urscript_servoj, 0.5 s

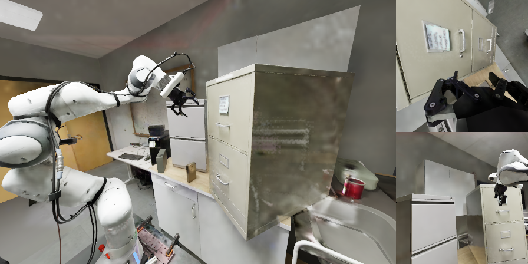R joints -18 -44 5 -116 -20 111 -61, 392 -155 610, 50 -49 -71, -54 46 -70, 87. Camera -173 -558 651, 81 54 -23, 55 -84 -5
servoj([-0.3124, -0.7666, 0.0936, -2.0313, -0.3421, 1.9403, -1.0572])
rq_move(1)

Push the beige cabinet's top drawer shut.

halt
